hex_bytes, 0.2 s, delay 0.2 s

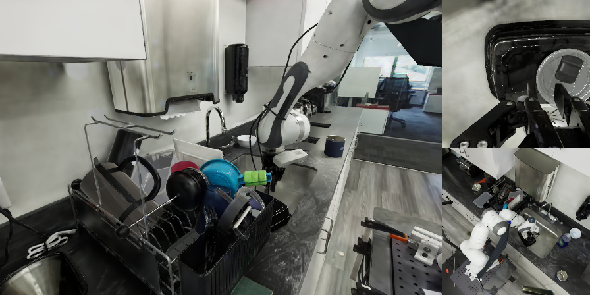R 188 450 748, 1 100 -1, -86 1 -51, 26. Camera 437, 0 34 94, 100 1 0

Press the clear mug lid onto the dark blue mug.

8147FA8008097F98A9B54
